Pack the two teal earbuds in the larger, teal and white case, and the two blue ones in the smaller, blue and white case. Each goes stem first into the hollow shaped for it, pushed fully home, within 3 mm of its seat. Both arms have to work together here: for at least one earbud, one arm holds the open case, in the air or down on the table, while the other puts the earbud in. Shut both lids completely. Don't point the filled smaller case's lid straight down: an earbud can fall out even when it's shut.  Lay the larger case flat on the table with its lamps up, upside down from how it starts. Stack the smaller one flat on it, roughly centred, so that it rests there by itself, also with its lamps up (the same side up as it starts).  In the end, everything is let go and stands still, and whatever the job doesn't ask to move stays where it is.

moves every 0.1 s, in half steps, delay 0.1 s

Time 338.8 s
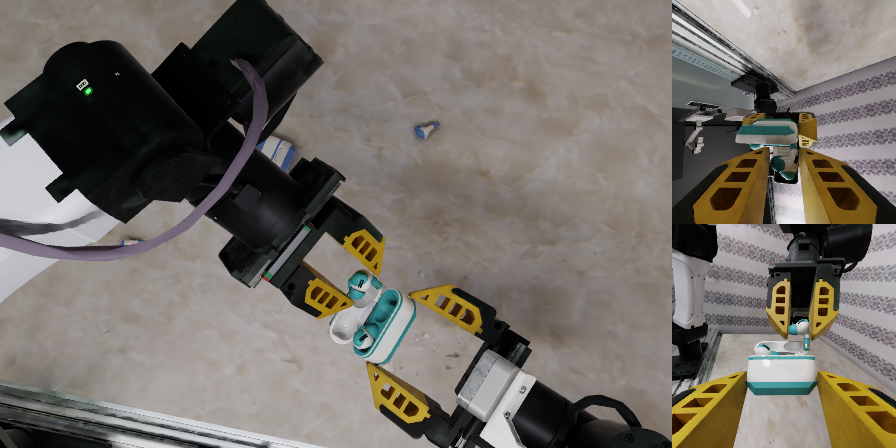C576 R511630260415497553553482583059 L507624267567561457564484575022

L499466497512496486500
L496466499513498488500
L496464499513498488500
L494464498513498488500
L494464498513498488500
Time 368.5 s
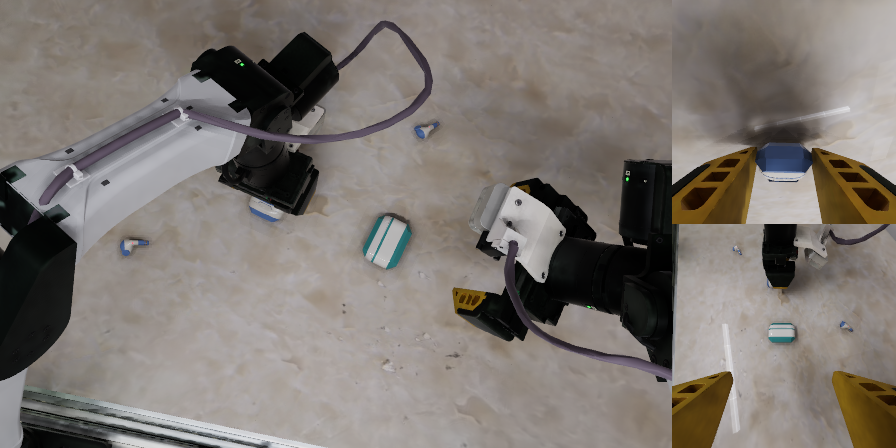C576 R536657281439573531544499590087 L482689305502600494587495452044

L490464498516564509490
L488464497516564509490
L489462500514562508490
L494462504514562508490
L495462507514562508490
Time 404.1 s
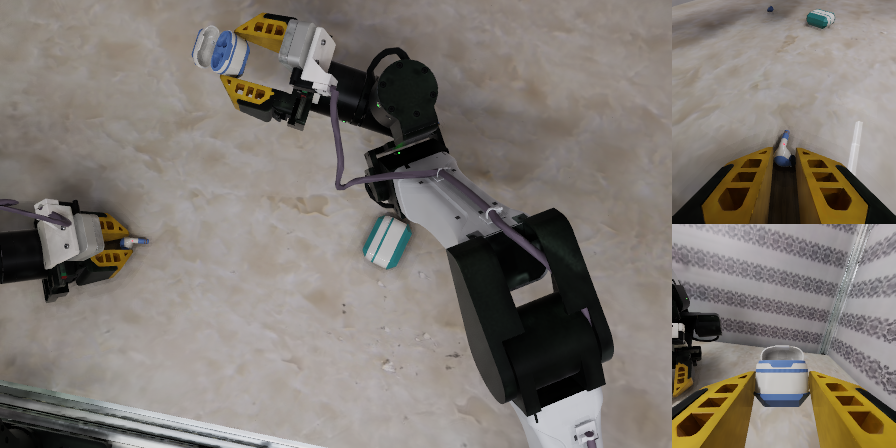C576 R473652332405484527529481594044 L439690290581554523527500404016

L500464500
L501430503499500502500
L511394520503502510500
L523370539506504517500
L534368550500502526500
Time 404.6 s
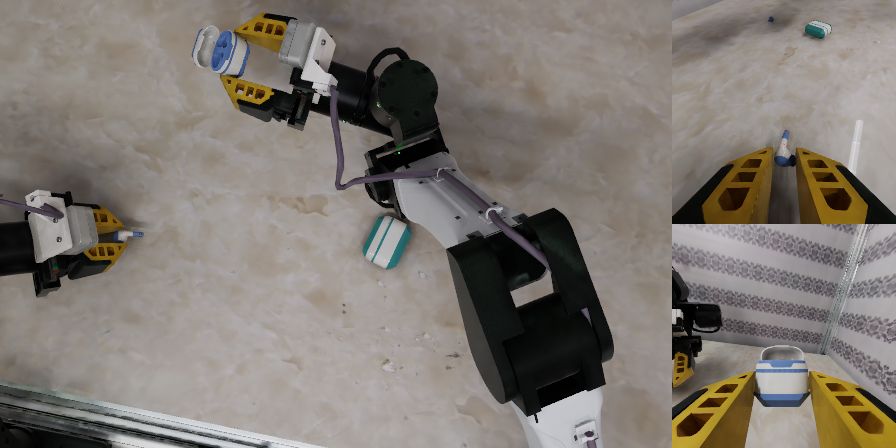C576 R473652332405484527529481594044 L440680292580556523525504403016

L537376552494498530500
L536382555492494536500
L534386559492492540500
L536390566495490545500
L536400571495490550500
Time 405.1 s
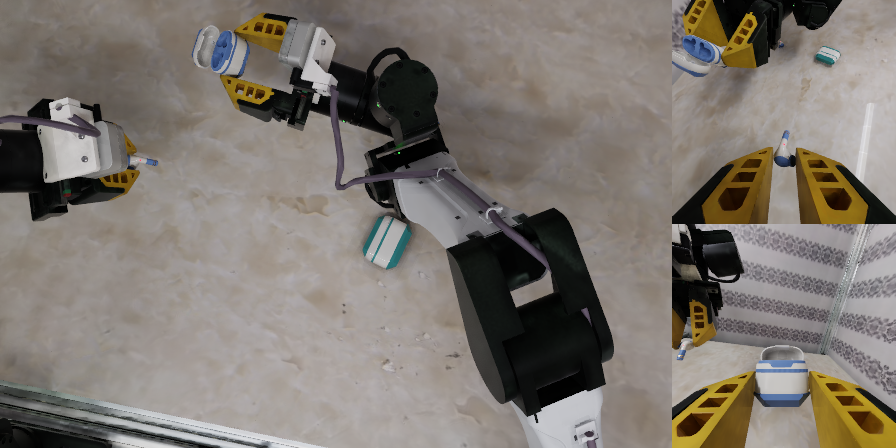C576 R473652332405484527529481594044 L451654306569569522517515403016

L537424575494490553500
L535436579494490558500
L526458569496488552500
L513478553497488546500
L501492535498488538500
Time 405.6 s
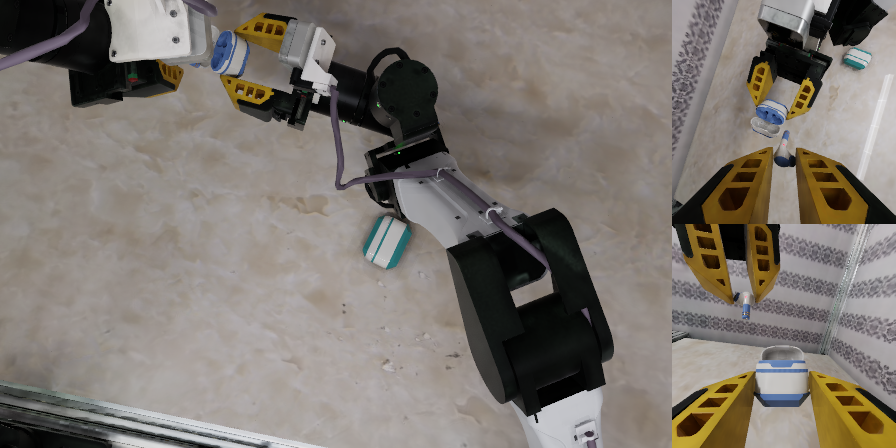C576 R473652332405484527529481594044 L464637324547585524509522403016

L497494529498490532500
L494492519500492522500
L495498513501492513500
L497504507503492510500
L501508509502494505500
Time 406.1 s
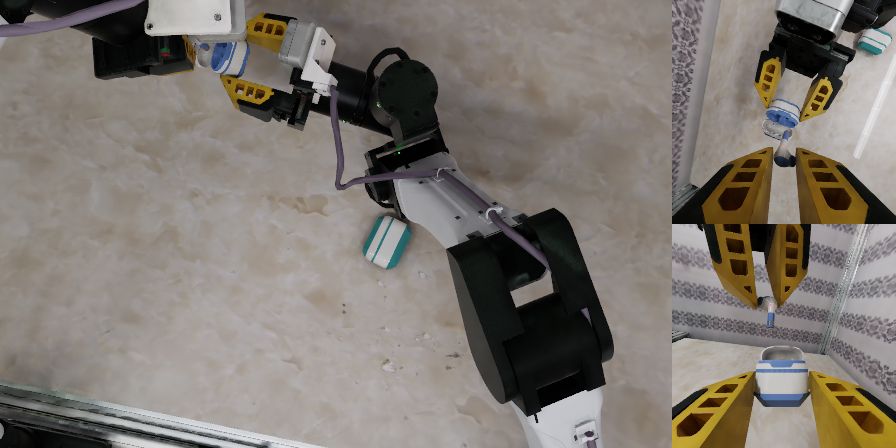C576 R473652332405484527529481594044 L466638328534591522508521403016

L506510511503494503500
L506516513503494503500
L506520513501494503500
L507522514503494503500
L506516517504494501500
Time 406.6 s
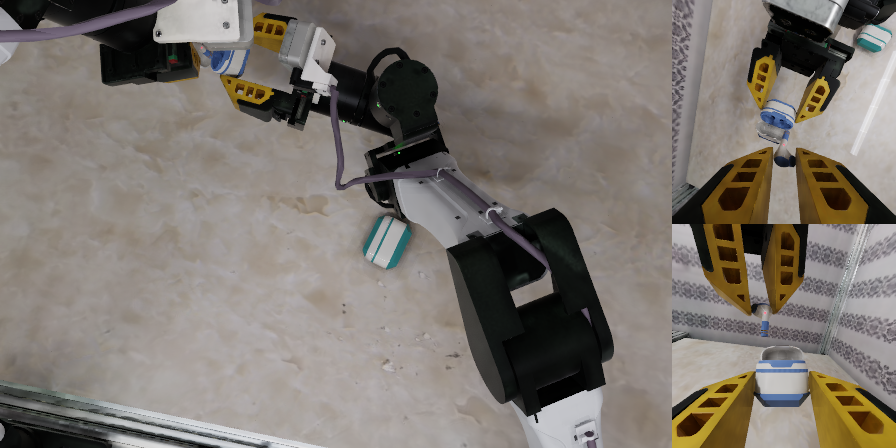C576 R473652332405484527529481594044 L467640327532593521508519402016

L505510519506494500500
L504502521509494499500
L503502520509494499500
L503500520509494499500
L503496520509496499500
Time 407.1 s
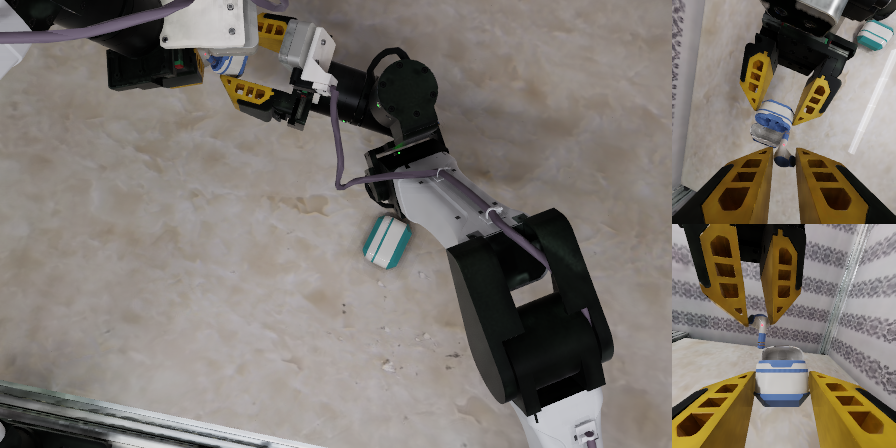C576 R473652332405484527529481594044 L467642327531593520508518402016

L504494517507496499500
L502496512
L501496507
L500498504
hold
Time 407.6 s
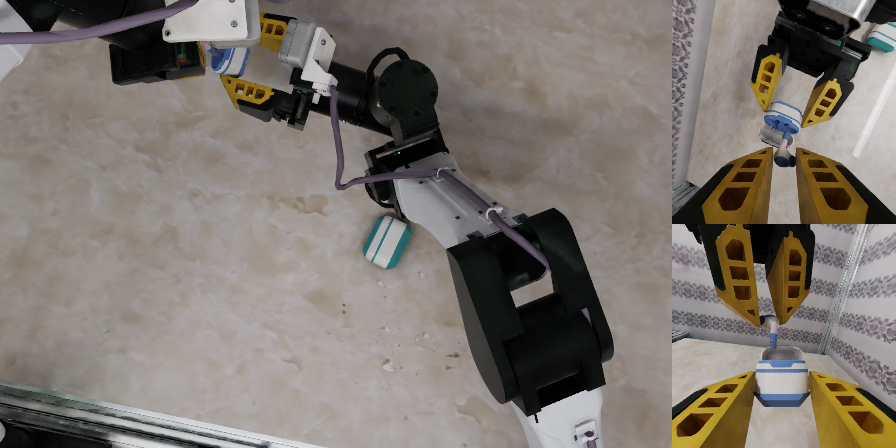C576 R473652332405484527529481594044 L467642329531592523510521403016

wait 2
L501504503502494494500
L502508505505488487500
L505514504504490489500
L506498502507492488500
R501492498 L506476500509496489500
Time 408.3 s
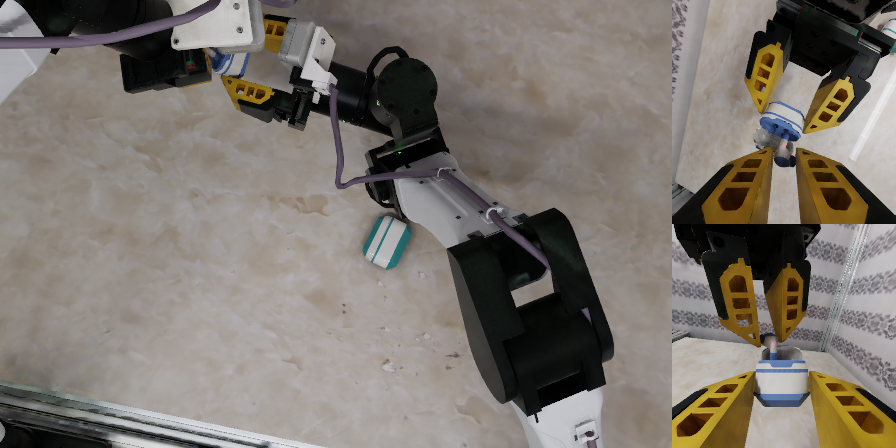C576 R473653333405486527529483594044 L468647330531592524514520403016

R501492496 L504474495506498491500
R501492496 L504476495505500493500
R501492496 L502474494505502493500
R501492496 L502474494505502493500
R501492496 L503476493505502493500
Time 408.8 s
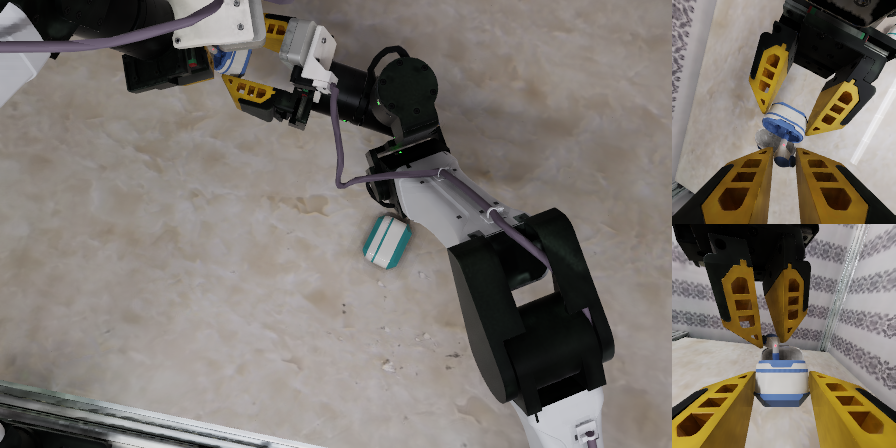C576 R473653333405486527530483594044 L468647331532591526516521404016

R500494496 L502476494505502493500
L502482494504502495500
L501488496
R500506500 L500494496
R500508500
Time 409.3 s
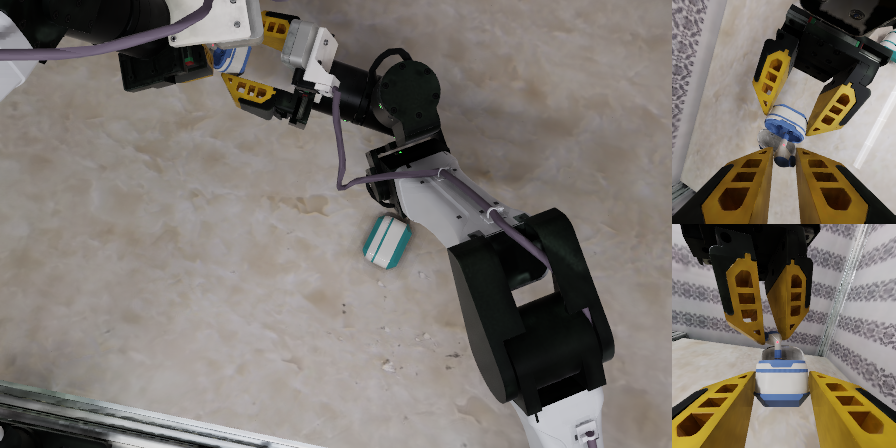C576 R473651332405483527530480593044 L468645330534590528516523404016

R500508500
R500508500
R500508500
R500508500 L500494500503500503500
R498508499 L503490499504498506500
R498508499 L503490499504498506500
R500508500 L502492501504498506500
R500506500 L499492502504498506500
R500506500 L497492501502498505500
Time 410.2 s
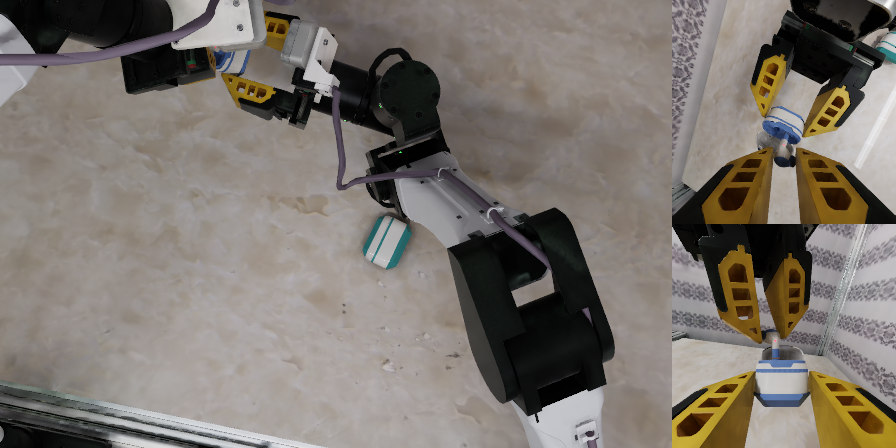C576 R473652332405483527530480593044 L469644330534590528516524404016

L497492503502496505500
L497492503502496505500
L497492503
L497492501
L497496501
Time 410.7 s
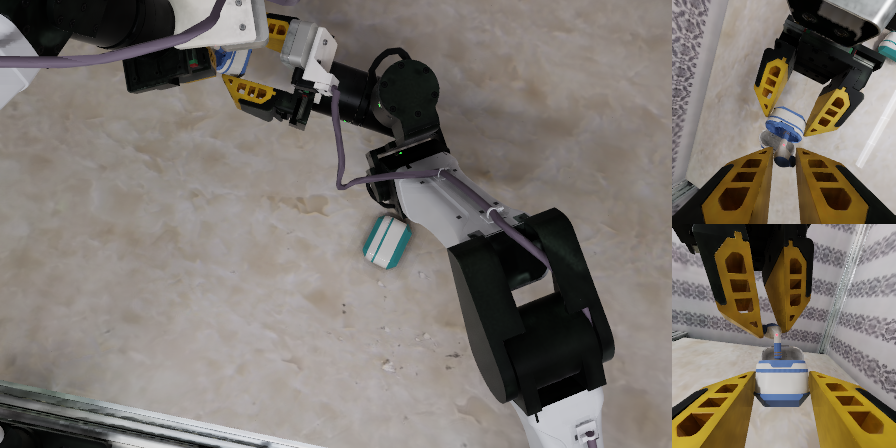C576 R473652332405484527530481594044 L469643330533590529516525405016

hold
L499504497
L499504497
L501504498
hold
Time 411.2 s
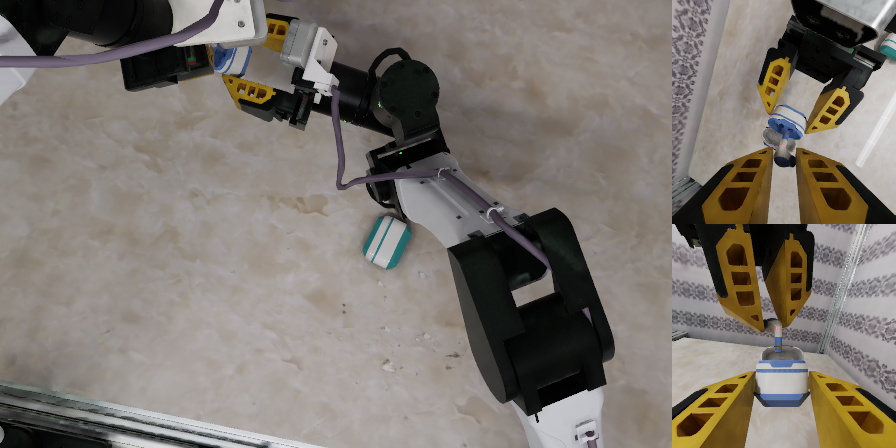C576 R473652332405484527530481594044 L469643330531590530517525405016

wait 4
L499506502499502497500
L498510506496506494500
L500512504496504494500
L503516503498506495500
L503516503497504497500
L502516505
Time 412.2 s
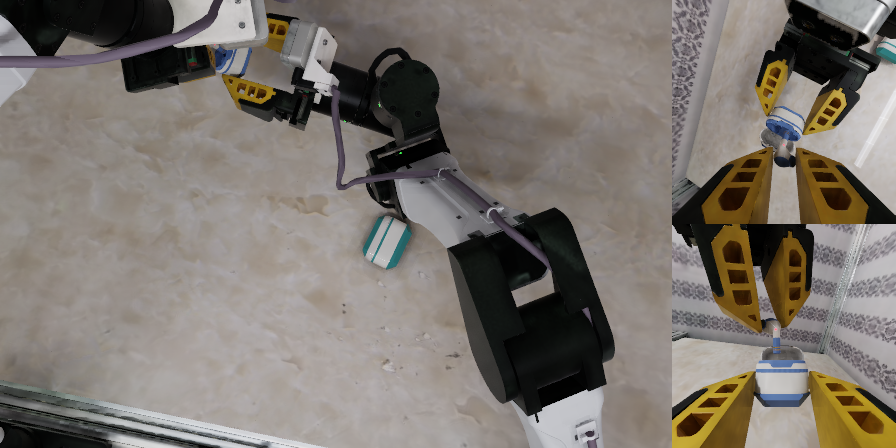C576 R473652332405484527530481594044 L469643330532590529516525404016

L500516504
L500516504
L502516505
L500516504
L500516504
L500516504
L500516504
L501516503
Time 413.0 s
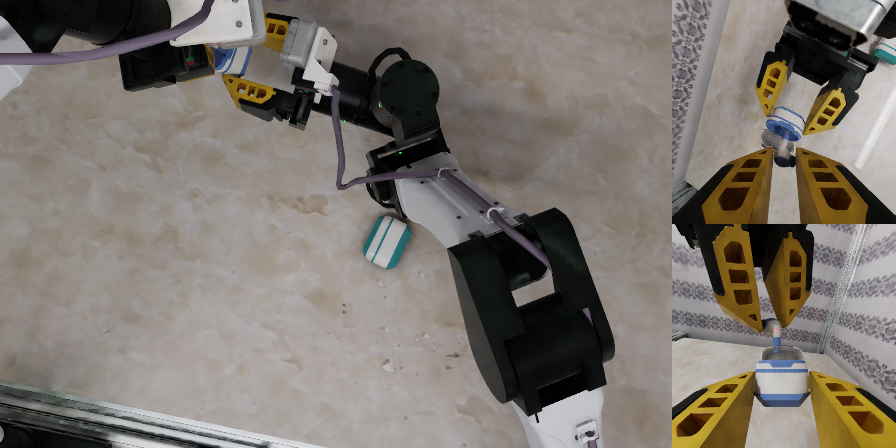C576 R473652332405484527530481594044 L469643330534590528515524404016

L501514503
L499508502
hold
hold
hold
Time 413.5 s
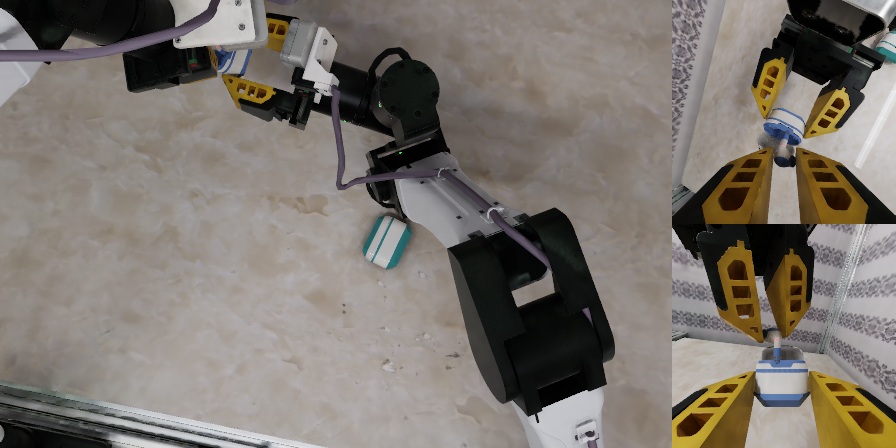C576 R473652332405484527530481594044 L470645330534590527515523404016

hold
L500502500
L500504500499496502500
L500508500
L502510501497494501500
L504514501497494501500
R499496502 L506516500499494502500
R499496502 L508522501
R500496500 L506524500499494504500
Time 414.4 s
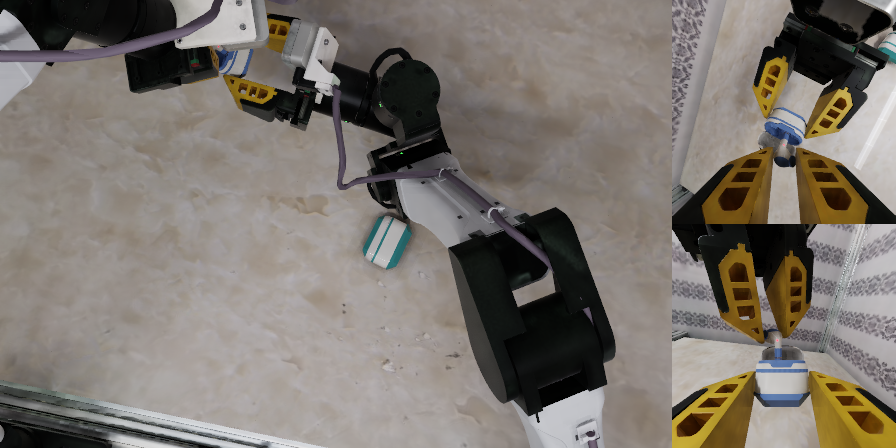C576 R473653333405485528530482594044 L470646331534590527516523404016

R498494499 L504518500499496504500
R498492499 L504510501
R498494499 L503508499
R498494499 L503508497
R498494499 L503508497
